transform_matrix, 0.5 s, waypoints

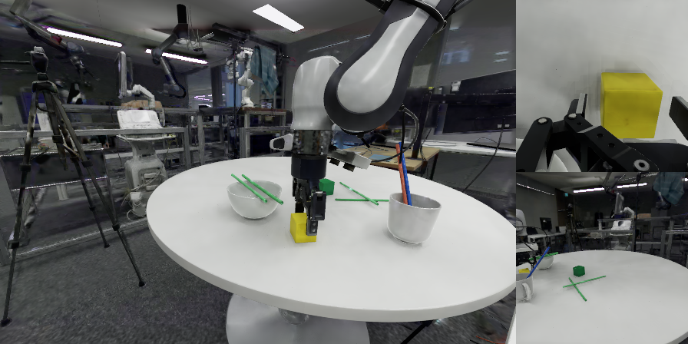R 459 250 33, -2 2 -100, -89 46 3, 82. Camera 169 570 271, 81 -53 -26, -55 -84 1
matrix: -0.464 -0.886 -0.023 0.459 -0.886 0.463 0.021 0.250 -0.008 0.030 -1.000 0.033; gripper: 0.082

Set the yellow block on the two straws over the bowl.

matrix: -0.463 -0.886 -0.005 0.460 -0.886 0.463 0.002 0.249 0.001 0.005 -1.000 0.033; gripper: 0.042
